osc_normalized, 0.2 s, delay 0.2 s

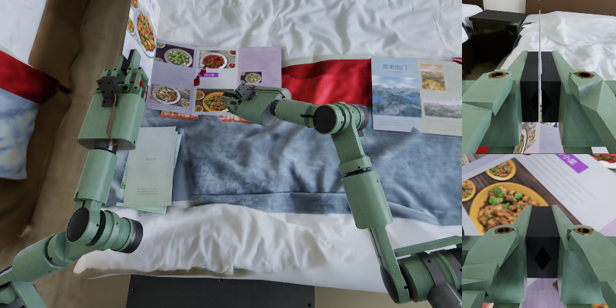R 671 2 18, 44 63 -64, 81 -58 -1, 0. L 629 179 247, 99 1 -17, 2 -100 9, 2. Camera 302 -70 734, 27 7 -96, 7 -100 -6

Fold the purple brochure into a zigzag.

[0.000, 0.000, 0.000, 0.000, 0.000, 0.000, 1.00, 0.006, -0.058, -0.052, 0.000, 0.000, 0.000, 1.00]
